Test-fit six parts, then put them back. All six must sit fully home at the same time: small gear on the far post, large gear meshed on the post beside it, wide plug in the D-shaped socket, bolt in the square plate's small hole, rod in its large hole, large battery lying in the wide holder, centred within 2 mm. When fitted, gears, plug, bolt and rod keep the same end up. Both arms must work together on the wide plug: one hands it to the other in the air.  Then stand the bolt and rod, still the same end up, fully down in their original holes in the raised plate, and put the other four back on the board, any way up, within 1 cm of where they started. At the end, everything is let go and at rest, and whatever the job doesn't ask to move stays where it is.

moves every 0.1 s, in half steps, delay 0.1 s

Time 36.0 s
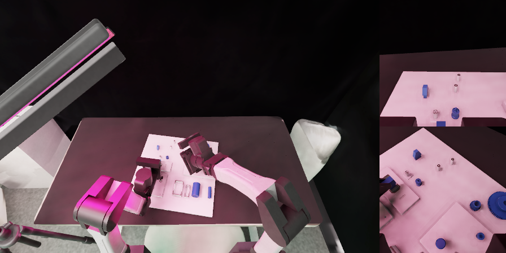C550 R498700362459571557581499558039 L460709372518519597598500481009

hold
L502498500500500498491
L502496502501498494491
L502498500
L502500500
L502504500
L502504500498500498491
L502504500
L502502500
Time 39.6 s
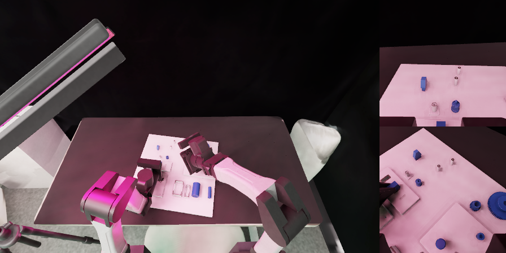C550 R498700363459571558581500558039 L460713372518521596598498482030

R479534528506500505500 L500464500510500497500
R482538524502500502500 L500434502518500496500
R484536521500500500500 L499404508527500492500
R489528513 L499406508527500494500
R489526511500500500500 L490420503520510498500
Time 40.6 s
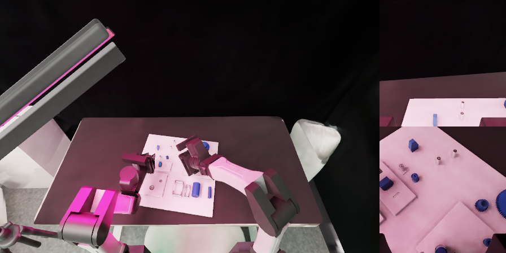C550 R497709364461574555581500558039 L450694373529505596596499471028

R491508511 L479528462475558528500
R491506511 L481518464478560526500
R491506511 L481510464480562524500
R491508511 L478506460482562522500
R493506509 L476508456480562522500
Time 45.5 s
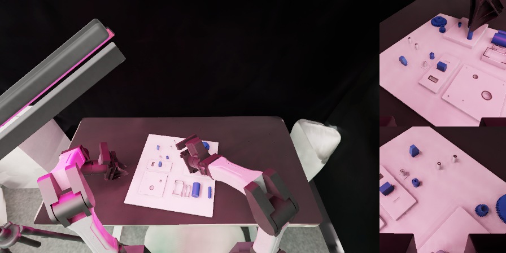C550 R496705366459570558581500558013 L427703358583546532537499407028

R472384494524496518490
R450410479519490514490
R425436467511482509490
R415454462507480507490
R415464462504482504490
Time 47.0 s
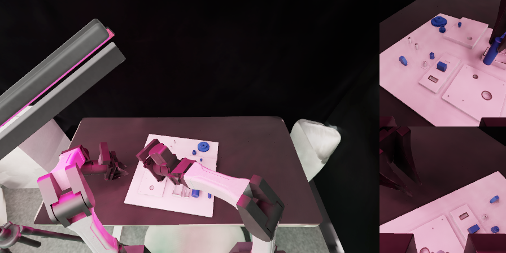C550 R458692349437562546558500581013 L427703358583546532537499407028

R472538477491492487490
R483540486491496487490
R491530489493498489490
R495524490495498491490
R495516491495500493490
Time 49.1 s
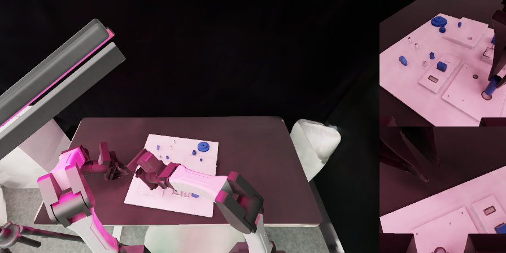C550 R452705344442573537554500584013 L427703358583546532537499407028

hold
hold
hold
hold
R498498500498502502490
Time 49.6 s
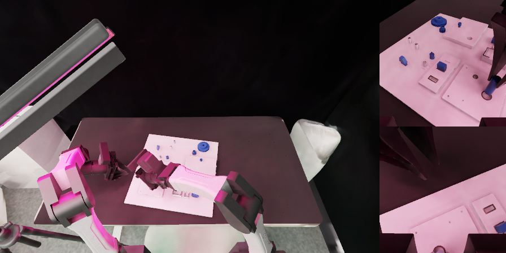C550 R453706344443573537554499584013 L427703358583546532537499407028

R498498498498504504490
R498500498
R498504498498502502490
R500506498
R500508498
R500510498498500498490
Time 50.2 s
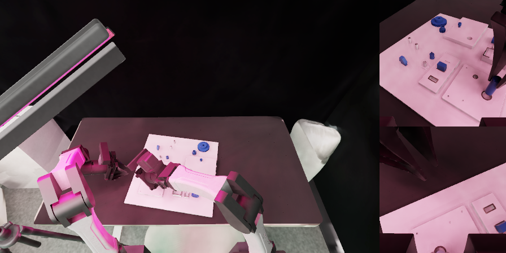C550 R452705344443573537555501583013 L427703358583546532537499407028

R500512498
R500514498
R502512500
R502510500
R502510500
R502512500498500498490
R502514500
R500514500
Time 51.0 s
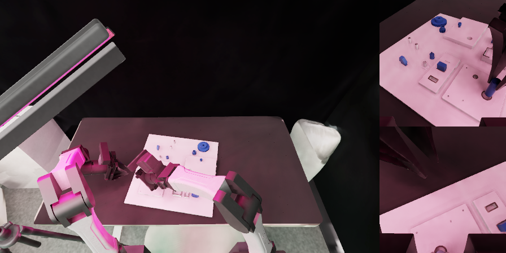C550 R452708344444574536555501583013 L427703358583546532537499407028

R500510500
R498506502
R498506502
R498506502
R498506502
R498508502
R498508502
R498508502
R498510502
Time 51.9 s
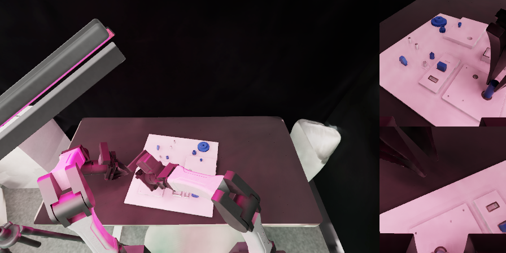C550 R452708344444575536555501583013 L427703358583546532537499407028

R498508502
R500508500
hold
R502494500
R502494500
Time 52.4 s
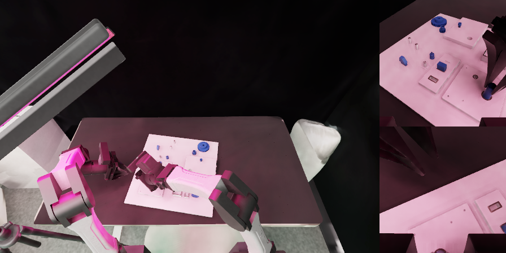C550 R452710345445575536555501583013 L427703358583546532537499407028

R502494500
R500494500
R500494498
R500494500
R500494498
R500494498
R500494498
R500494500
R502494500500500502519
R502494500500500502519
R502496500502500502518
R500494498
R500496500
R502496500
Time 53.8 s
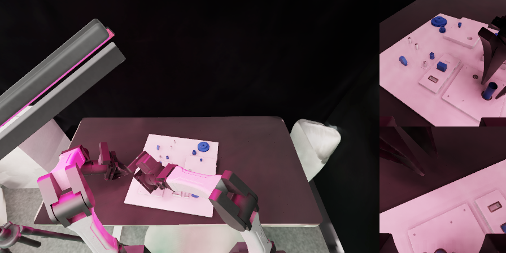C550 R452710345445575536555501583032 L427703358583546532537499407028

R502496500
R500476500504500504500
R496458504505500509500
R497426508511500515500
R499406510512500521500
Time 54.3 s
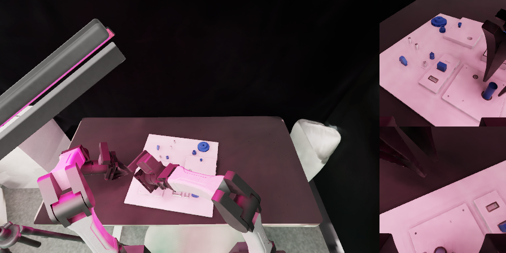C550 R452705344442573538555501583032 L427703358583546532537499407028

R522416522513508517500
R543436536511514513500
R550466543505516509500
R566496552502520502500
R571508555500522500500
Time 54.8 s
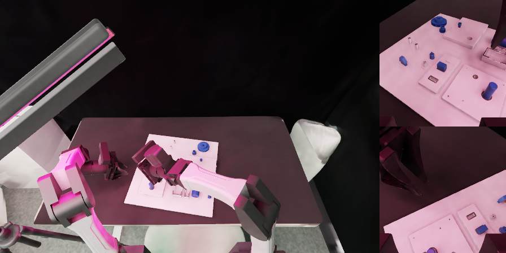C550 R459691349438564546560501580032 L427703358583546532537499407028

R578512553500522500500
R555506541502516500500
R552498545504516502500
R554494547506518503500
R571498555506522503500
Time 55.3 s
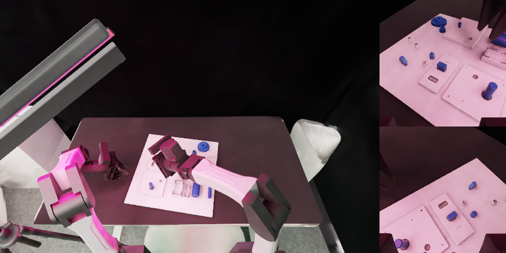C550 R471692356444565552569501573032 L427703358583546532537499407028

R558500545504518500500
R558500547504518500500
R560500548504518500500
R574502553504520500500
R558500543504516500500
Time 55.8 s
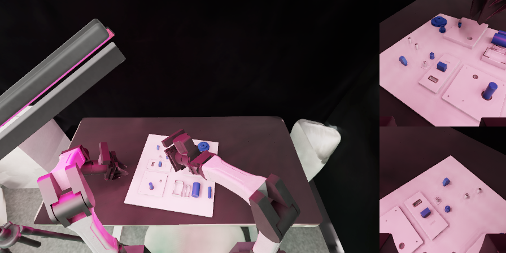C550 R484692364451564559577501564032 L427703358583546532537499407028

R556500543504516500505
R558500543504516500505
R572502551504518500500
R560502544504514500500
R559510541504516500500
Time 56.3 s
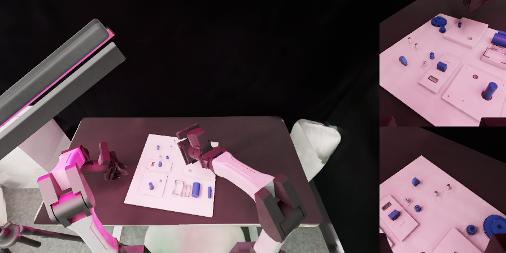C550 R498692373459563566585501553037 L427703358583546532537499407028

R557516541504518498500
R559520541504518498500
R555542539495514493500
R543564530487508491500
R524564520485502491500
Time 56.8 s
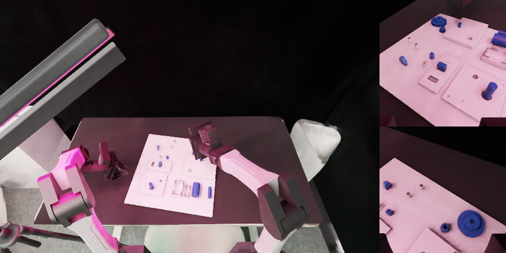C550 R507694378464563569589501545037 L427703358583546532537499407028

R511578513483500488500
R505574509483498488500
R503558508487498491500
R503554508489498491500
R503548506489498493500
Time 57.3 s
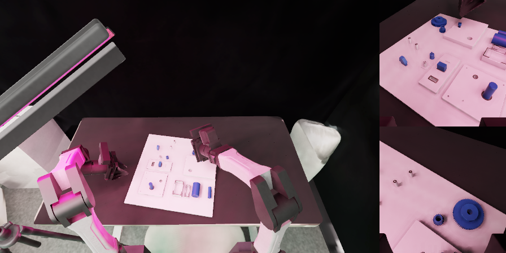C550 R509704379468569565590501543037 L427703358583546532537499407028

R503544508491498493500
R503544506491498493500
R505544507491498493500
R503544506491498493500
R503544506491498493500
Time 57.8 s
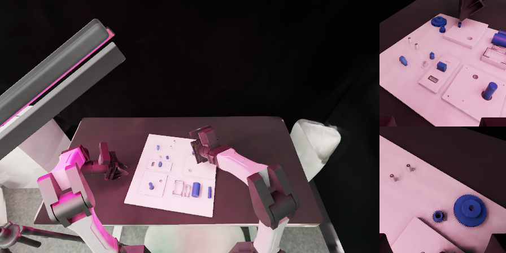C550 R509707378469571563590501543037 L427703358583546532537499407028

R503544506491498493500
R503544506491498493500
R503542506491498493500
R503536506493498493500
R503530508494498495500
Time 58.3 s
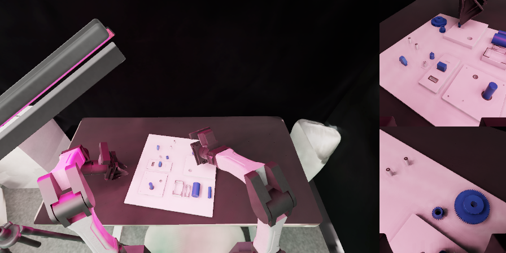C550 R509711378470573561590501543037 L427703358583546532537499407028

R503526508494498495500
R503526508494498495500
R503526508494498495500
R503522508496498496500
R503510506
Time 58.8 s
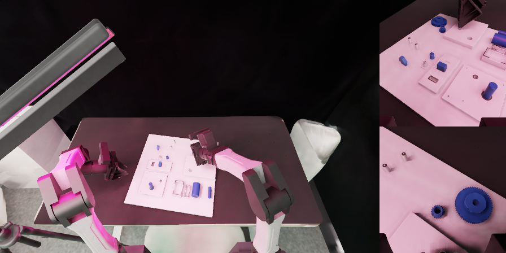C550 R509714378471575559590500544037 L427703358583546532537499407028

R501500506
R500496504
hold
hold
hold
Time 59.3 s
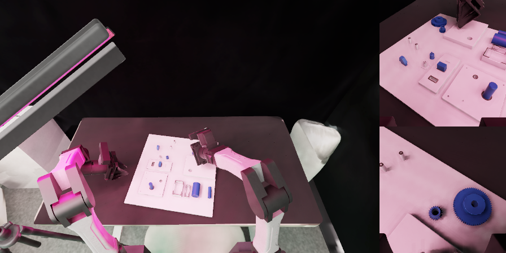C550 R510714379471575559590500544037 L427703358583546532537499407028

R500502498498500500463
R500502498498500500463
R500502498498500500478
R500502498498500500491
R500502498498500500491
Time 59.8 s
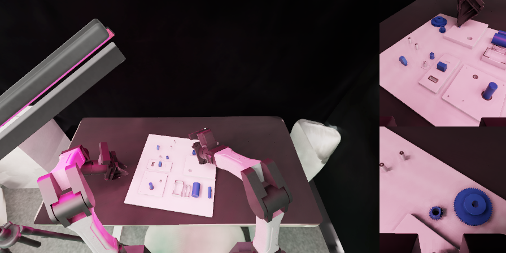C550 R509714379471575559590500544010 L427703358583546532537499407028

R500502498498500500491
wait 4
R500486500504500502491
R500470502506500503491
R498454504510500505491
R497436506515500507491
R497416508519500510491
R495396508523500510491
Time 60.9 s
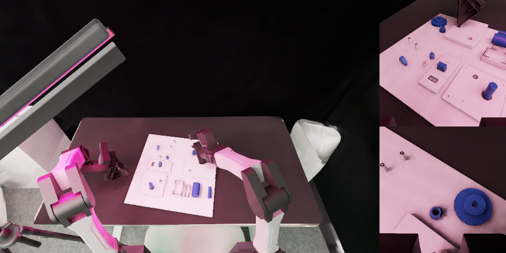C550 R509712379470574560590500544009 L427703358583546532537499407028

R491376505531500515491
R484364503537500515491
R459386486529492513491
R437418468519484510491
R421450459512478505491
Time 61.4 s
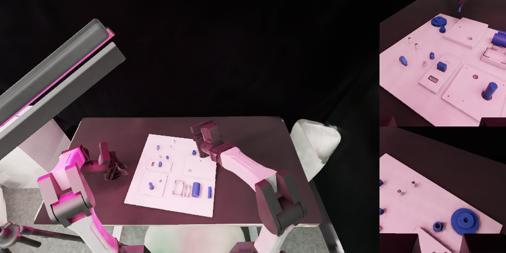C550 R506694379464564568589500547009 L427703358583546532537499407028

R412464452508476503491
R414466452506478503491
R414466454506478503491
R439470466506486503491
R439480466504486500491
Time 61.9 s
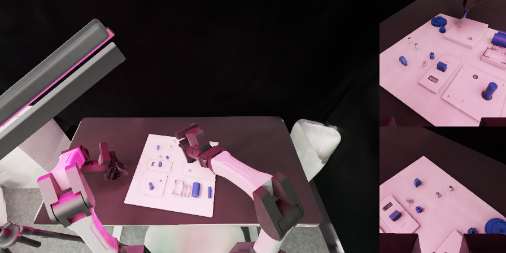C550 R490691370453563562580500560009 L427703358583546532537499407028

R435488462502484500491
R422490455500482498491
R435494462500484498491
R435496460500484498491
R436498458500484498491
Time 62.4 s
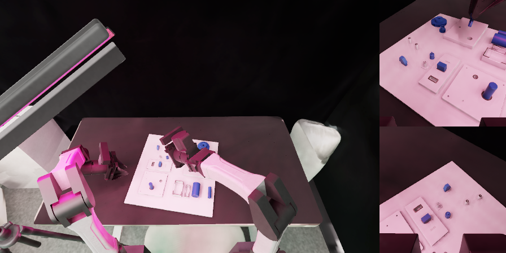C550 R478690364447563557573500568009 L427703358583546532537499407028

R424496453500480498491
R437496460500484500491
R439512460498484498491
R443530463497484494491
R451530469497486494491
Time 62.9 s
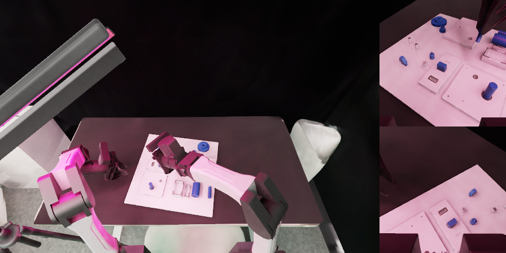C550 R466692357442565550565500576009 L427703358583546532537499407028

R466544473493490491491
R482544478493494489491
R487542489495498491491
R489530491497498494491
R491524489499498494491
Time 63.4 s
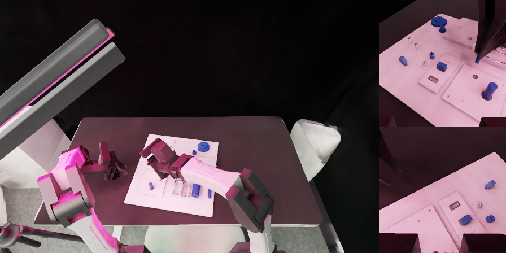C550 R463702354445572543563501578009 L427703358583546532537499407028

R489516491498498496491
R489514491
R489514491500498498491
R489514491
R489516491500498496491
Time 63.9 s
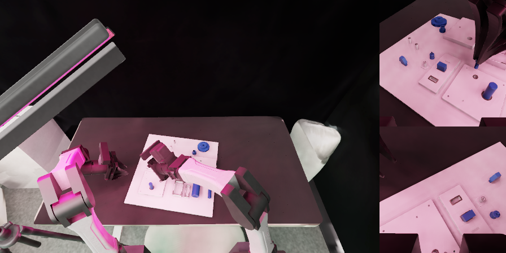C550 R463706354447574542563501578009 L427703358583546532537499407028

R491518489
R491516491500498496491
R489508491
R489504491
R489498491
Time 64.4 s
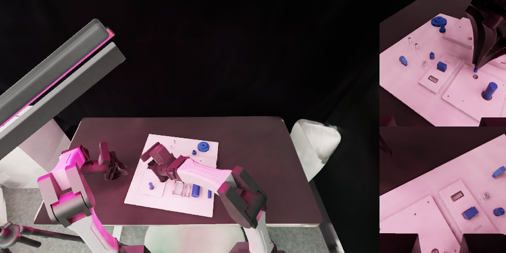C550 R463709354449576540563501578009 L427703358583546532537499407028

R489496493
R489494493
R489494493
R491494493
R492496497
R498496502
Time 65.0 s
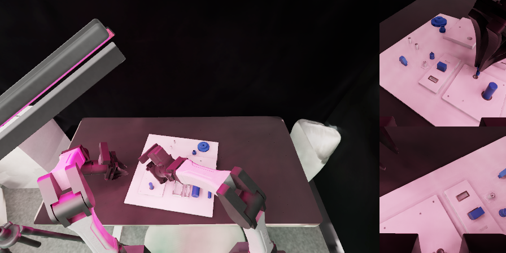C550 R461709352448576539561501579009 L427703358583546532537499407028

R501496506
R501496506
R501496506
R501496506
R500496504
